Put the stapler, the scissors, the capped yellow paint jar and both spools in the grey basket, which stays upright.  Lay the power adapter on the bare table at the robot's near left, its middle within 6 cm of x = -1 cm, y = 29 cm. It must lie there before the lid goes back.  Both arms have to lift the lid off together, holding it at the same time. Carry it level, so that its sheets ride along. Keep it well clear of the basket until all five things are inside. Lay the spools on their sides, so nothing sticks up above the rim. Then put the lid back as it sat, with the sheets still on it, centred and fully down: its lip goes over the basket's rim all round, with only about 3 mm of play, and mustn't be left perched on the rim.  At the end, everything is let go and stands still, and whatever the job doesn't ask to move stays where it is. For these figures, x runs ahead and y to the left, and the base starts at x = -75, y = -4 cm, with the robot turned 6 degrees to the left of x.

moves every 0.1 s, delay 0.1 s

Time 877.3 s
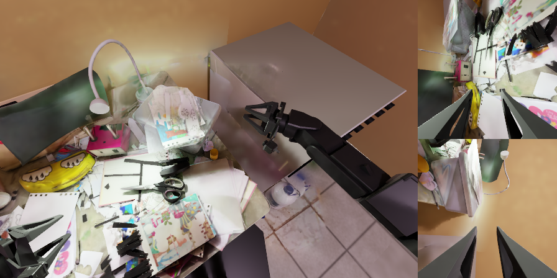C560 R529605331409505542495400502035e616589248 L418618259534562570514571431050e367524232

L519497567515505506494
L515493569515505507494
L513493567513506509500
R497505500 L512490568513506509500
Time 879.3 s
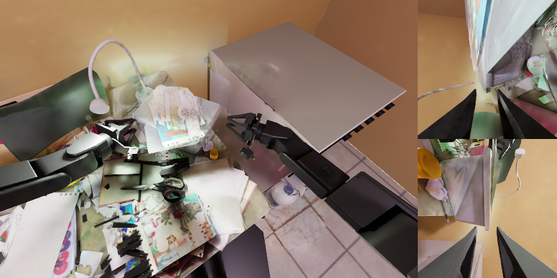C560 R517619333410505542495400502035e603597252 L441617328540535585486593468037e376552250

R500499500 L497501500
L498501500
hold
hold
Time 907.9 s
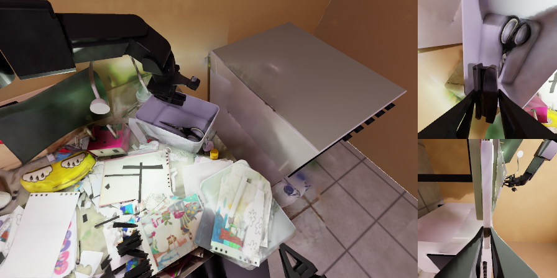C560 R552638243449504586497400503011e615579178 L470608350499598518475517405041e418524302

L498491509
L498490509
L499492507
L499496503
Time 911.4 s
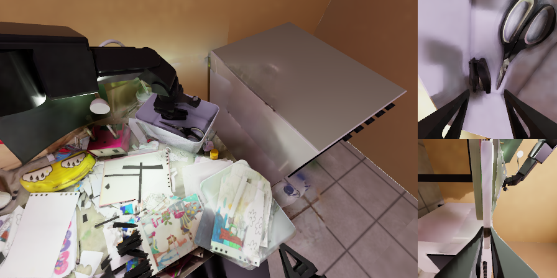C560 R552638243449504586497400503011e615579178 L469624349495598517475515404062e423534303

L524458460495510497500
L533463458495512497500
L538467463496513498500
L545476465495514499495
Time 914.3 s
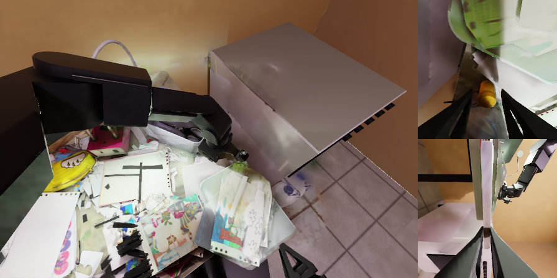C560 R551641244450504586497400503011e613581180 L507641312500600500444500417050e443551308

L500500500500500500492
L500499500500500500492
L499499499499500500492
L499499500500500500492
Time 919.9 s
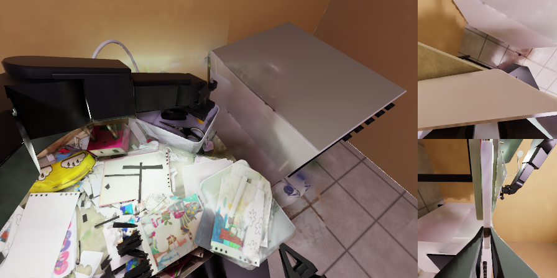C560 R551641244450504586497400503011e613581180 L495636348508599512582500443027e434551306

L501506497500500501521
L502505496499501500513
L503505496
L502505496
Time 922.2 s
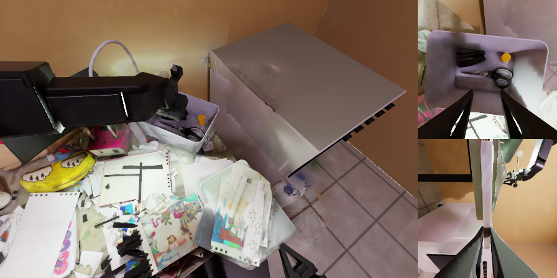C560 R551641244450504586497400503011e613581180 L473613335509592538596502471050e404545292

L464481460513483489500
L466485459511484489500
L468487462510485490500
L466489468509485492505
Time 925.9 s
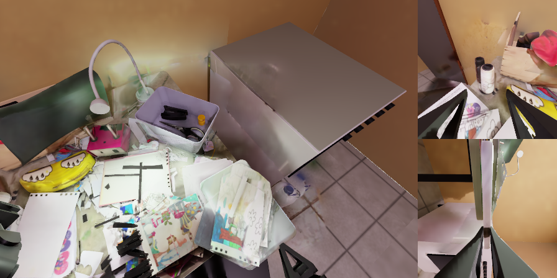C560 R551641244450504586497400503011e613581180 L357617263416524549550501586070e391568178

hold
L494502504500502499500
L488505506500505499500
L478508507499508501500
L473514505498509501500
L467517504496507502500
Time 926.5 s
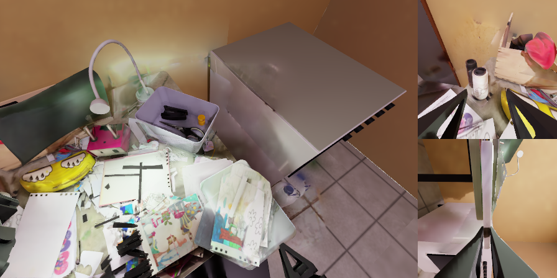C560 R551641244450504586497400503011e613581180 L352618270423524559560497580070e388566180

L464519504496504502500
L469515507497501501500
L477511511
L488508509
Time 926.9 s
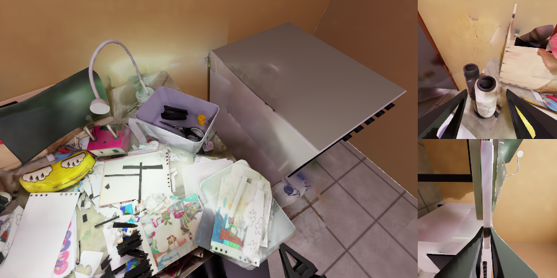C560 R551641244450504586497400503011e613581180 L340622273425523562564499577070e384563185

L493508505
L498507500498501500494
L501506499498501500494
L502504498499501500488
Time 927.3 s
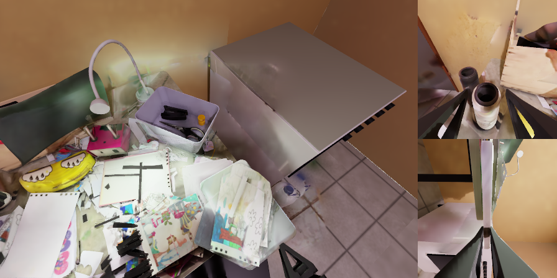C560 R551641244450504586497400503011e613581180 L336624276425523562564500577066e383564188

L503504499499501500488
L502504498498500500488
L503504498499500500488
L503502500500501500488
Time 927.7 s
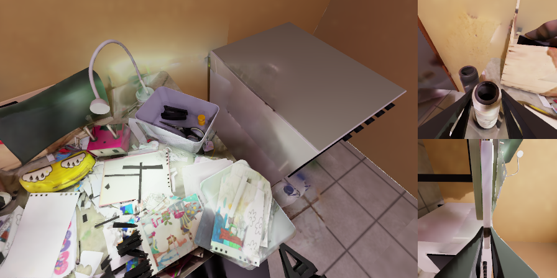C560 R551641244450504586497400503011e613581180 L336624276425524562564500577047e383564189

L502502499499500500488
L501502499499500500488
L502501500500500499494
L501501500500500499494
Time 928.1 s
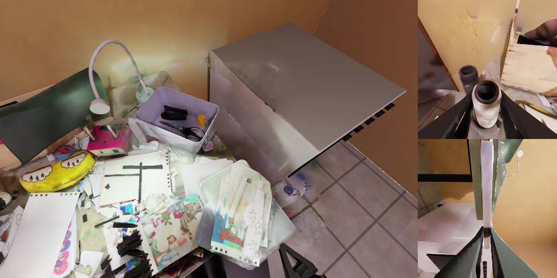C560 R551641244450504586497400503011e613581180 L337624276425524562564501577043e383564189

L501500500500501500494
L501500500500500500504
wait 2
L502492501
L502483501
L504465503
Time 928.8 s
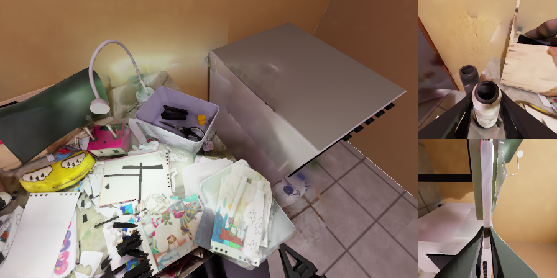C560 R551641244450504586497400503011e613581180 L337624275425526561564501577043e382562188

L506450505
L515447510501504500500
L524454512500505499500
L535468508497506498500
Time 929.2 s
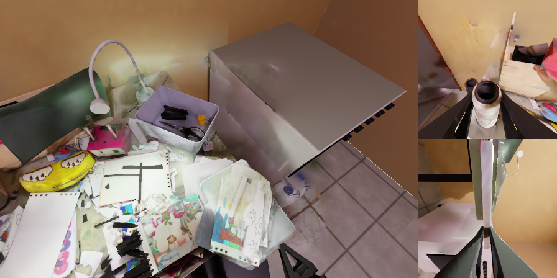C560 R551641244450504586497400503011e613581180 L339611276425528560563503577043e380555186

L544478508495507496500
L557482508493509494500
L567485509491510493500
L577489512490512489500
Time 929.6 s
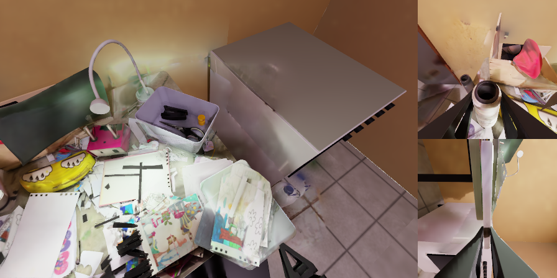C560 R551641244450504586497400503011e613581180 L358604276431541560568508573043e376548189

L580492515490513487500
L573491520492513487500
L568490526494514487500
L555492523495512489500
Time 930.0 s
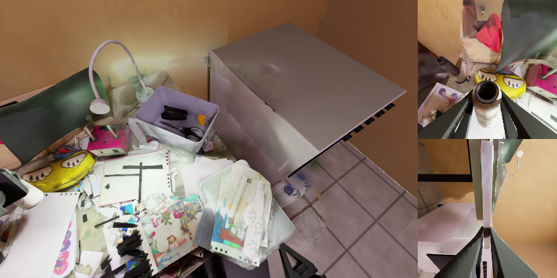C560 R553638243449504586497400503011e615579178 L386602279449563558578506562043e373543199

L548493521496511490500
L540493518496510492500
L538493517497510492500
L535492516497510493500e500504526
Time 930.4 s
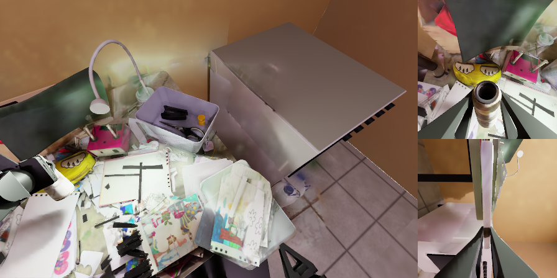C560 R553638243449504586497400503011e615579178 L401603285464573558585500553043e371544212

L535493515496509493500
L533491516498509494500
L535490516498510493500
L534490514497510494500
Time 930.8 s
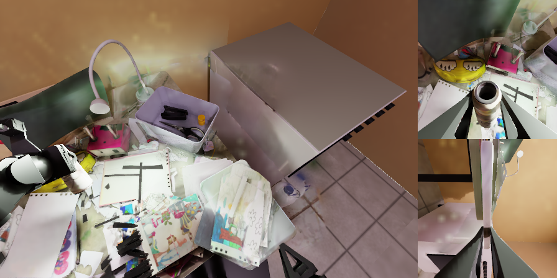C560 R552638243449504586497400503011e615579178 L413602290478581554590496543043e371545223

L534488516499510495500
L536489515498510495500
L536490514497510495500
L536487517498510495500
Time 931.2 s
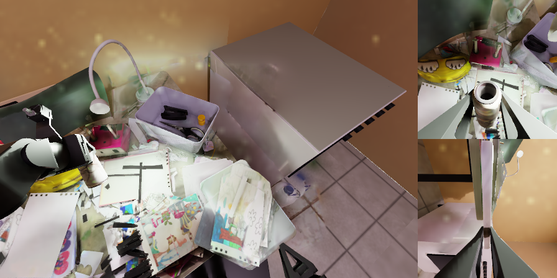C560 R552638243449504586497400503011e615579178 L427600296492587549595492530043e373546237

L534487517498510496500
L534487519498511498500
L533489521497511499500
L534491526496511501500
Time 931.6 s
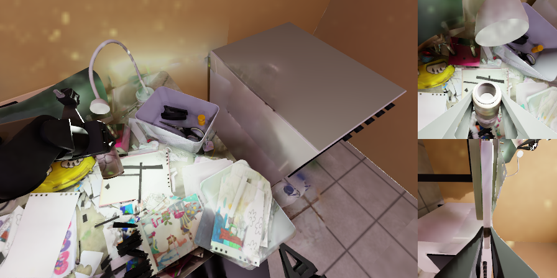C560 R552638243449504586497400503011e615579178 L441596301503591542598489515043e378545253

L533492531496510502500
L537495540495512504500
L538499546494513506500
L535504552494512507500
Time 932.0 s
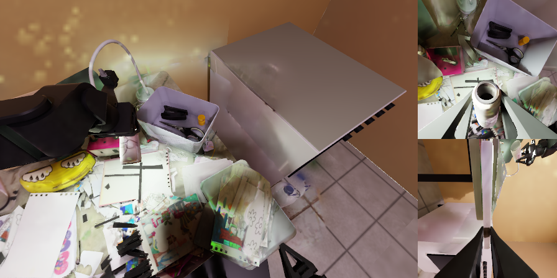C560 R552638243449504586497400503011e615579178 L454595311506595532600494499043e386542270

L531507551494510507500
L526510549494507507500
L527511546493507506500
L528509542493506504500
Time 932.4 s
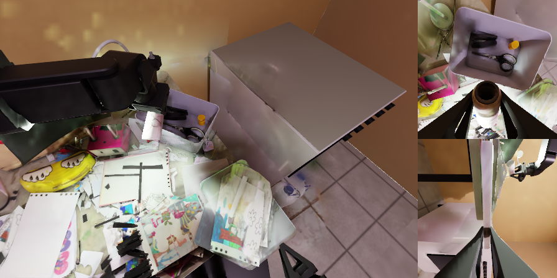C560 R552638243449504586497400503011e615579178 L467599328503598520598502480043e401537288

L529507540493505502500
L527503533494505501500
L524500528496503500500
L516498518497501500500e522486513
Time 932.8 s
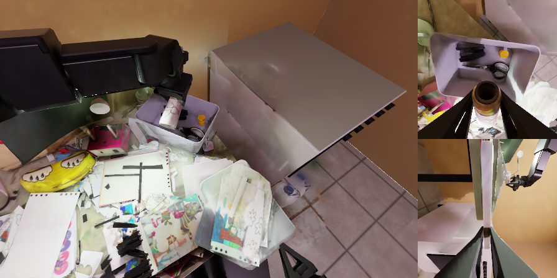C560 R552638243449504586497400503011e615579178 L480603341501600508595501468043e416535299

L510497512498500499500e515484510
L503494511
L502496506
L503499503
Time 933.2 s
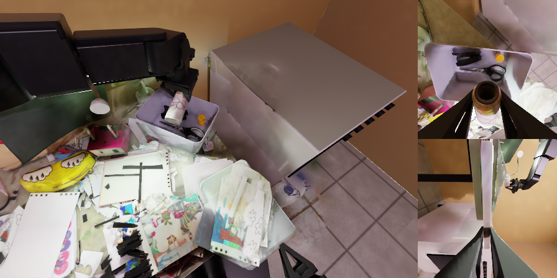C560 R552638243449504586497400503011e615579178 L482602343502600505595500468043e420532302

L503498503
L504498503
L503498503
L503498502
L502498501
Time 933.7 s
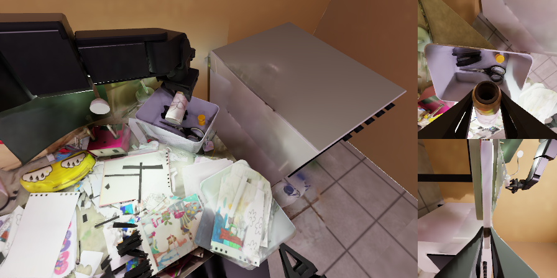C560 R552638243449504586497400503011e615579178 L482603343502600505595500468043e420532302

L501498501
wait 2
L501507501
L502516500501500501500
L502533498
L503549494
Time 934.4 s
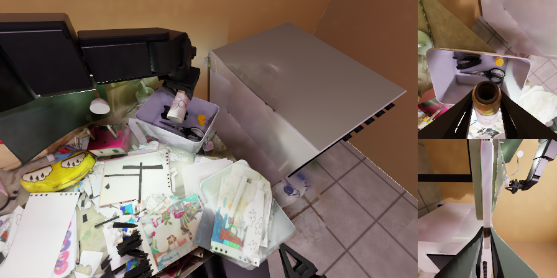C560 R552638243449504586497400503011e615579178 L484604346503600509595500468043e422534302

L498559490496499501500
L497557491497499502500
L496544495
L497535495
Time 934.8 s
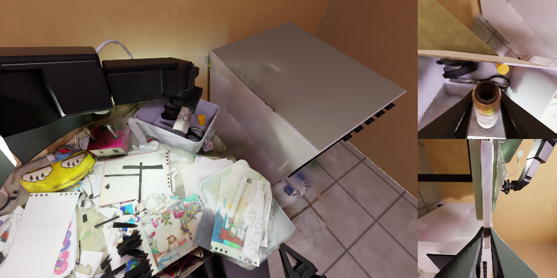C560 R552638243449504586497400503011e615579178 L485622345502600508595501468043e426543302

L497525495
L496519494
L498513493498500500516
L499510493498500500516
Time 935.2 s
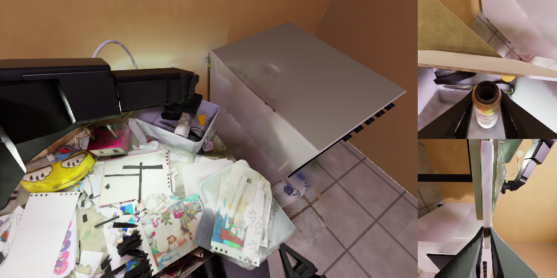C560 R552638243449504586497400503011e615579178 L484628345502600508595501469045e428547301

L499509493498500500511
L499509493
L499509493
L499509493
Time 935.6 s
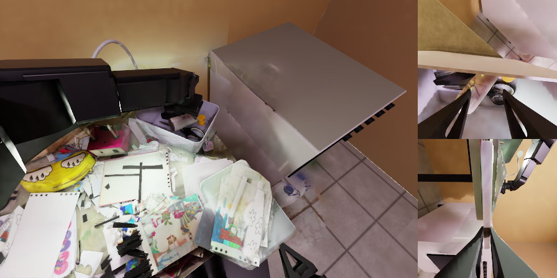C560 R552638243449504586497400503011e615579178 L484629345502600508595501469057e428547301

L499507494
L500505495
L499505495
L499504496
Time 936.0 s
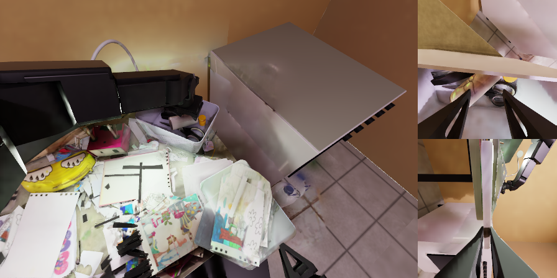C560 R552638243449504586497400503011e615579178 L484629345502600508595501469057e427548301

L500504496
L499504496
L499504496
L499504496
L499504496
L499495496
L499486496
L496469495502499500500
L494452497505499499500
L488451496509498498500
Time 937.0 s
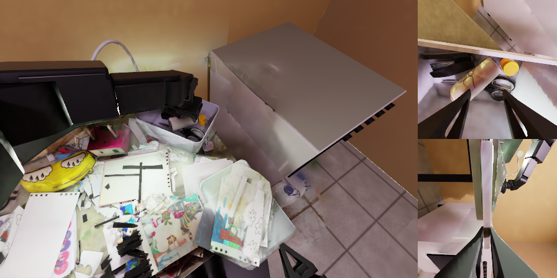C560 R552638243449504586497400503011e615579178 L482625340500600506596502472057e423546300

L485458495513496496500
L483470483515495494500
L480475479517493493500
L482481468515492491500
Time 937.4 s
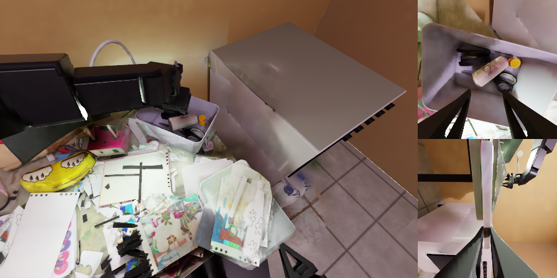C560 R552638243449504586497400503011e615579178 L474613339501597525599503483057e413544295

L484481465516491489500
L484478465518490488500
L481478463518489487500
L478482462515490489500
